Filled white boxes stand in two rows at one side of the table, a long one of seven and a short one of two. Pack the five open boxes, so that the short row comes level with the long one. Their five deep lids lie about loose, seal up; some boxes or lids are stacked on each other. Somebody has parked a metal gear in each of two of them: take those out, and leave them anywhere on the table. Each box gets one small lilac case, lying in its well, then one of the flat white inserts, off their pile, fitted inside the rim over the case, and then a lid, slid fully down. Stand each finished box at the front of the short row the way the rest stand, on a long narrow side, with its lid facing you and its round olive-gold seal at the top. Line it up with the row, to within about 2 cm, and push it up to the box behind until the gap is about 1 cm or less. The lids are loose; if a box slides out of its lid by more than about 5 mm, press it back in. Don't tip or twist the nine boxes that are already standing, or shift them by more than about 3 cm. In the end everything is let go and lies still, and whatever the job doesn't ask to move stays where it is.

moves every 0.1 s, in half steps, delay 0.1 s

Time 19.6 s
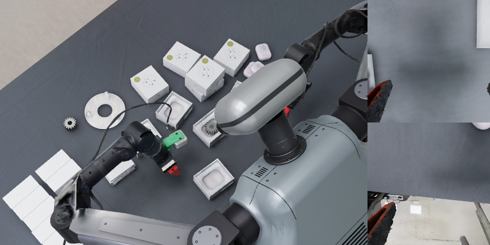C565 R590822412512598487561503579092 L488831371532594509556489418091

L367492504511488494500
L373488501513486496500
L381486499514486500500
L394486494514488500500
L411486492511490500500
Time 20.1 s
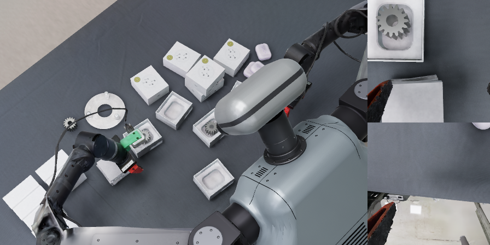C565 R590822412512598487561503579092 L461828372535591521560495420091

L429488493510490502500
L455492497507494502500
L477496497
L489496500
L493496501
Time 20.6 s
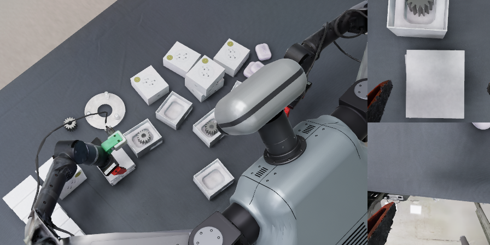C565 R590822412512598487561503579092 L452827371534590526563498423091

L493496501
L493498501
L493498501
L493498501
L494498500
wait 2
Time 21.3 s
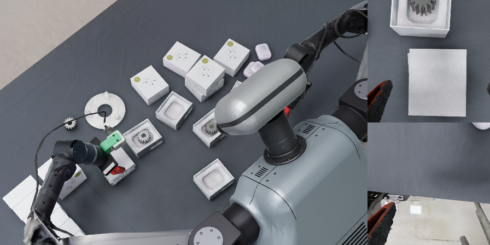C565 R590822412512598487561503579092 L451826371534590527564499423091

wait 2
R490504510501502504500
R466514536505504517500
R440524576514506531500
R429528616525508540500
R434522648532506541500
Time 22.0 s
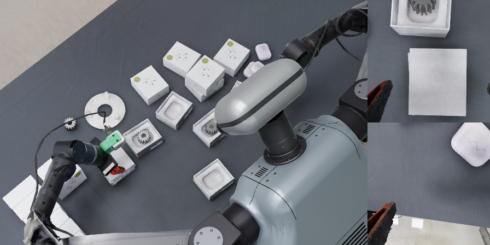C565 R577825425491600496561509579092 L451826371534590527564499423091

R451512662538502539500
R473502658539500532500
R493496630535498522500
R506496584522498512500
R509500535510500504500
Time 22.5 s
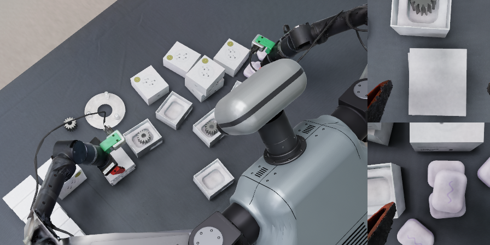C565 R568825458466591523557500582092 L451826371534590527564499423091

R507502510
R503502503
R501502501
hold
R500508500500504500476
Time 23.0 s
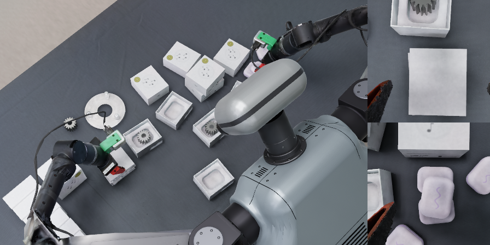C565 R569825459465591524557499582092 L451826371534590527564499423091

R501512499500508500476
R500514497499508499486
R499514496499506499500
R497512497
R500512497500504500500
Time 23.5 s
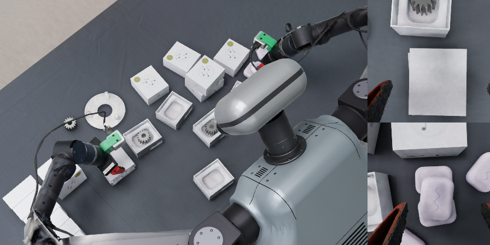C565 R569827459467591526562500579069 L451826371534590527564499423091

R500510497
R499510496499504499500
R497508497
R497508500501504499500
R499508499
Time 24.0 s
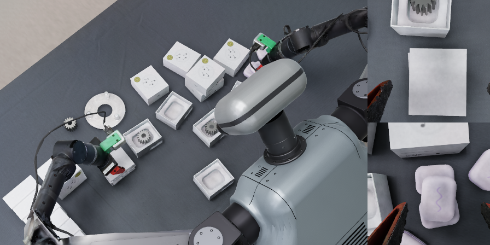C565 R569829459468590528565500576069 L451826371534590527564499423091

R499508496500504500500
R499508496
R499508496499502499500
R499508496
R499508499500504500500
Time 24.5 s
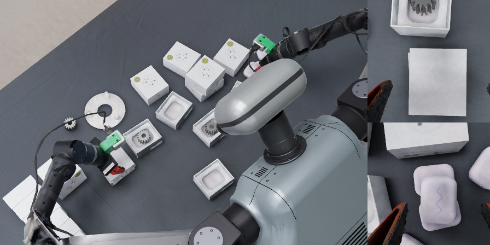C565 R569831458468591528566500575069 L451826371534590527564499423091

R499508499
R499508499500504497500
R499506499
R497504497
hold
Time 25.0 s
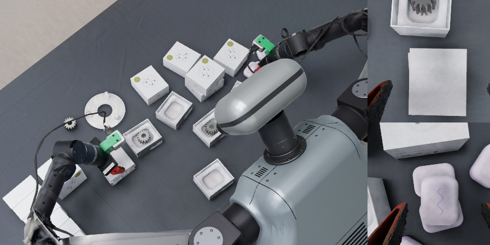C565 R569832458470591529569500573069 L451826371534590527564499423091

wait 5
R500506500
R500512500
R499516499
R500516497
R499518496
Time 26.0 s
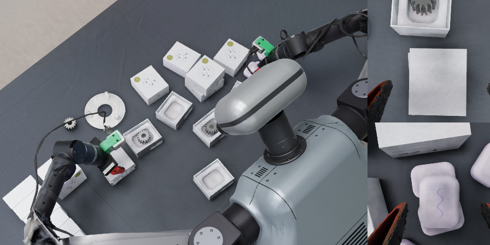C565 R569834459471591530569498572069 L451826371534590527564499423091

R497518497
R497516497
R497514497
R500514497
R500514497
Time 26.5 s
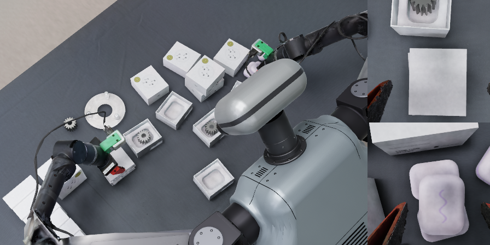C565 R569838458471591530569498572069 L451826371534590527564499423091

R499512499
R499510499
R497506497
R499504499500500503460
R499502499500500503460
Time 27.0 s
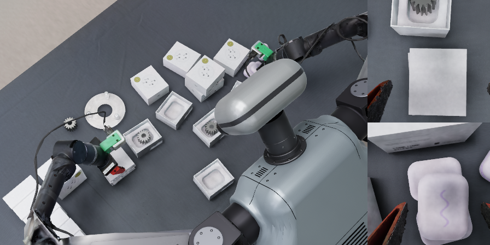C565 R569840458470591530569499572055 L451826371534590527564499423091

R500500500500500500460
R501500499499500499460
R500500500500500500460
R500500500500500500460
R500488500
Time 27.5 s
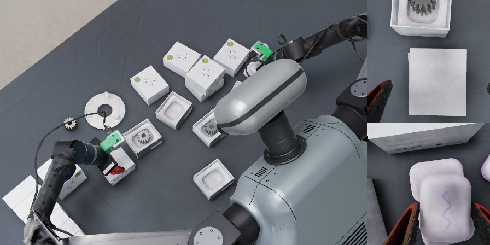C565 R569840458470591530569499572046 L451826371534590527564499423091

R500476500
R500472500
R497476503
R499486504
R499492501
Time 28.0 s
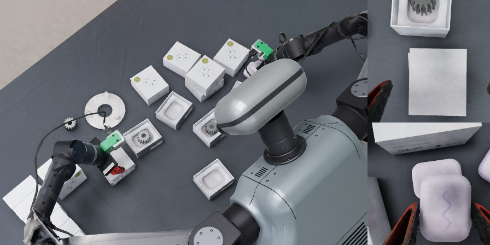C565 R569837458470591529569499572046 L451826371534590527564499423091

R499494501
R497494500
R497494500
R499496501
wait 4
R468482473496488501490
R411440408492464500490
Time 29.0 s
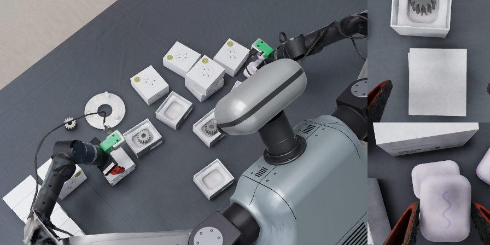C565 R568836457471591528568499574046 L451826371534590527564499423091

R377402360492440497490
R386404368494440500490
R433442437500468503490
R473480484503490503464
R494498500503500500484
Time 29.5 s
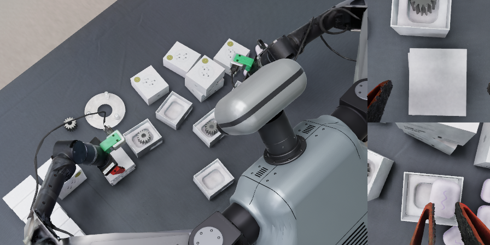C565 R551821435466593513540502592000 L451826371534590527564499423091

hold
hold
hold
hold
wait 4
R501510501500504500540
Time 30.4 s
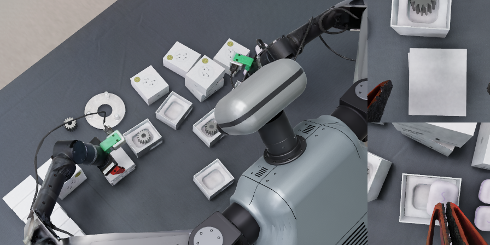C565 R551821435466593514541501591000 L451826371534590527564499423091

R504518501499506499540
R509526497497506497540
R507524499500506497527
R509524497500506497514
R507522496497504497505
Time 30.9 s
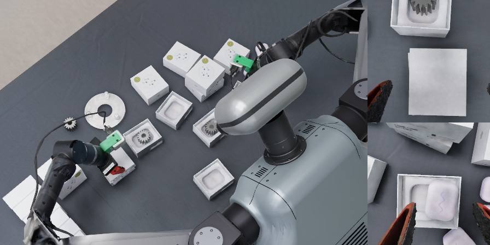C565 R551824436467593516545500589056 L451826371534590527564499423091

R507520499497504497500
R506518500500506497500
R504516499
R504516496499502499500
R503514497
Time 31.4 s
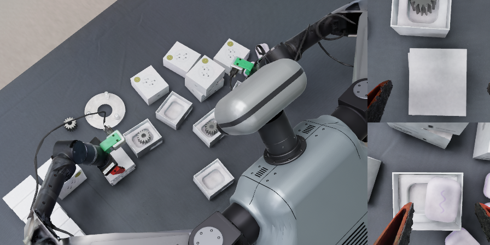C565 R552828436469593517548500588057 L451826371534590527564499423091

R504512499499504499500
R503512500
R503512500
R503510500499502499500
R503510497
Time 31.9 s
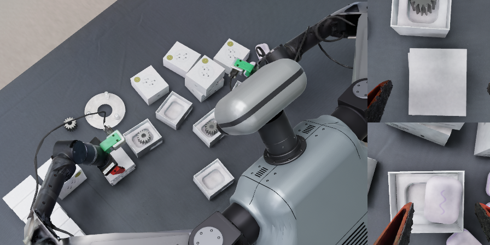C565 R553830436470594517550500587057 L451826371534590527564499423091

R501510499500502500500
R504510499
R504510499500504497500
R504508499
R501508499
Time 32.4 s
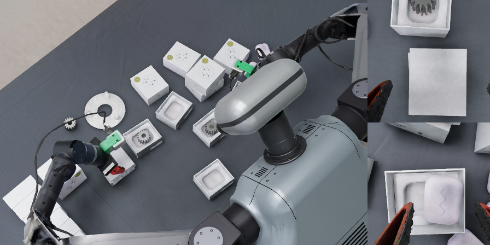C565 R553831435471594518552499586057 L451826371534590527564499423091

R503508500
R503510500499502499500
R503510500
R503510500
R503508500500502500500
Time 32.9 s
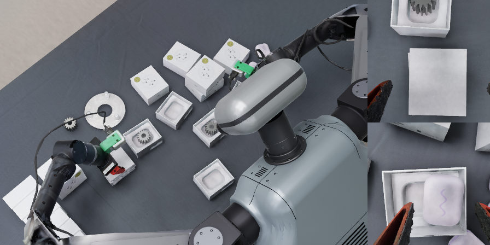C565 R554833436471594519553499585057 L451826371534590527564499423091

R503504500
R501504499
hold
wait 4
R500504500
R500508497
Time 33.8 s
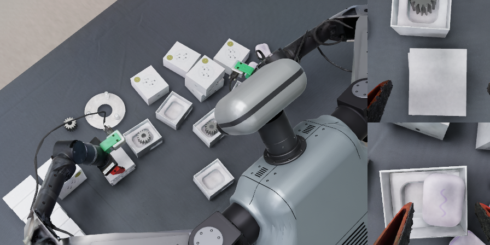C565 R554834436471594519553499585057 L451826371534590527564499423091

R500512497
R499514496
R500508497
R499504493
R496500490
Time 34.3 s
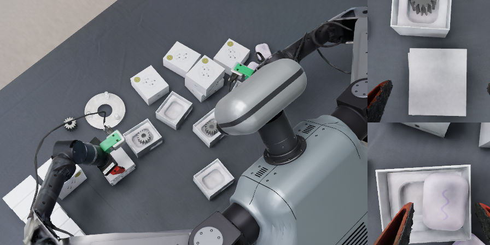C565 R554836435472594519553499585057 L451826371534590527564499423091

R494500489
R494500489
R496500493
R497500491
R496500490
